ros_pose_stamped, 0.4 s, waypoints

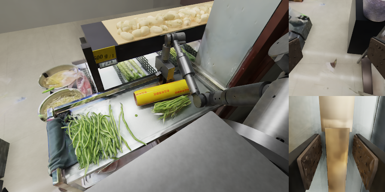R 599 -503 22, -1 0 -100, 100 -9 -1, 35. L 438 454 -15, 79 3 -61, 2 -100 -2, 78. Base. Head -32 49. Camera 74 -32 661, 56 -35 -75, -53 -85 0
right_pose: {position: {x: 0.5992, y: -0.5028, z: 0.0219}, orientation: {x: -0.740, y: -0.673, z: 0.003, w: 0.005}}
right_gripper: {position: 0.0352}
left_pose: {position: {x: 0.4383, y: 0.4545, z: -0.0149}, orientation: {x: -0.896, y: -0.006, z: -0.443, w: 0.015}}
left_gripper: {position: 0.0777}
base: {forward: 0.0000, left: 0.0000, turn_left: 0.000}
head: {pan: -0.551, tilt: 0.849}

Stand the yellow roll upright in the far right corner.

right_pose: {position: {x: 0.6004, y: -0.4957, z: 0.0765}, orientation: {x: -0.746, y: -0.666, z: 0.014, w: -0.001}}
right_gripper: {position: 0.0341}
left_pose: {position: {x: 0.4383, y: 0.4545, z: -0.0147}, orientation: {x: -0.896, y: -0.006, z: -0.443, w: 0.015}}
base: {forward: 0.0000, left: 0.0000, turn_left: 0.001}
head: {pan: -0.548, tilt: 0.848}
